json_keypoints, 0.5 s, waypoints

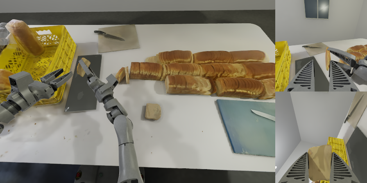R 689 68 217, 78 61 13, 23 -9 -97, 75. L 611 139 252, 89 -33 -31, -34 -94 1, 50. Camera 226 -250 721, 51 4 -86, 3 -100 -3
{"right": {"points": [595.2, -5.5, 201.7, 678.0, 72.2, 263.2, 700.1, 63.3, 171.1]}, "left": {"points": [503.8, 178.1, 288.8, 599.2, 106.2, 252.0, 622.8, 171.7, 251.4]}}

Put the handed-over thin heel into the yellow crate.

{"right": {"points": [602.6, 10.6, 207.5, 685.2, 88.2, 267.8, 707.3, 79.5, 179.5]}, "left": {"points": [503.7, 178.0, 288.8, 598.6, 104.9, 252.0, 623.1, 172.7, 251.3]}}
